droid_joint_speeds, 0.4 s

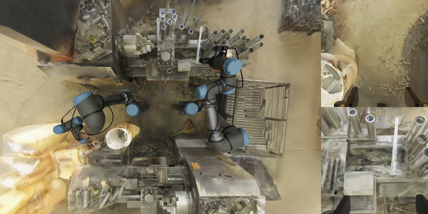R joints -72 -55 -111 -77 83 15, 380 -335 1344, 49 1 -87, 0 -100 -1, 87. L joints 27 -108 -109 -48 88 19, -135 852 994, -1 12 -99, 99 13 1, 66. Camera 64 28 2137, -4 -1 -100, -2 -100 1

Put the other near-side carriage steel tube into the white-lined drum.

[0.00, 0.00, 0.00, 0.00, 0.00, 0.00, 0.00, -0.63, 0.57, 0.21, -0.73, -0.04, 0.13, 0.25]
